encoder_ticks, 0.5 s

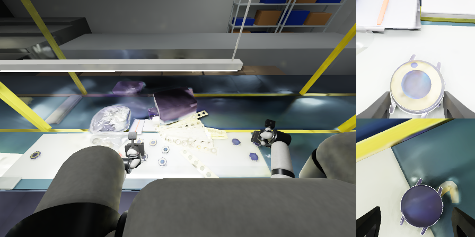R joints 10 12 25 -101 18 56 6, 500 -423 55, 54 -27 -80, -45 -89 0, 62. L joints 23 33 0 -104 27 17 6, 490 307 16, 82 6 -57, 7 -100 -1, 46. Torso joints 706. Base. Camera 63 59 685, 70 1 -72, 0 -100 -1
2159,2183,2330,894,2248,2684,2112,62,2304,2418,2049,870,2351,2236,2118,46,706,0,0,2048

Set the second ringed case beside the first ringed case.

2147,2141,2348,931,2171,2658,2070,63,2318,2384,2073,860,2316,2256,2090,40,706,0,0,2048
